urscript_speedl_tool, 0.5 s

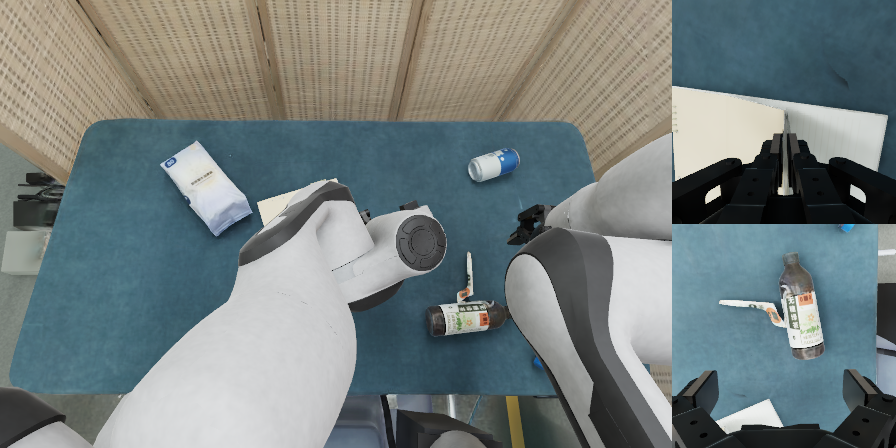R 282 539 137, 0 100 1, -9 1 -100, 85. L 70 725 247, -11 94 32, 38 34 -86, 4. Camera 846, 1 93 37, 100 -1 0

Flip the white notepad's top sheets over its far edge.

speedl(in_tool([0.000, 0.000, 0.000, 0.00, 0.00, 0.00]), a=5) # right
rq_move(0) # right
speedl(in_tool([0.012, 0.067, -0.141, -0.31, -0.03, 0.00]), a=5) # left
rq_move(255) # left
